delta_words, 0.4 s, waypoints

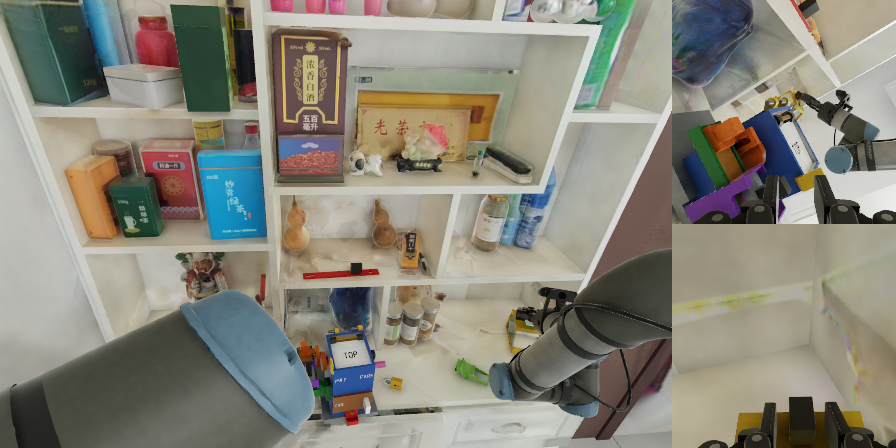R 592 720 777, 19 50 84, 98 1 -22, 36. L -95 616 512, 90 20 38, 36 -84 -40, 27. Camera 817, 2 50 87, 100 -3 0

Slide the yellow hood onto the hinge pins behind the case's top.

R down 1 close 36 L right 0 tipaway 0 open 1
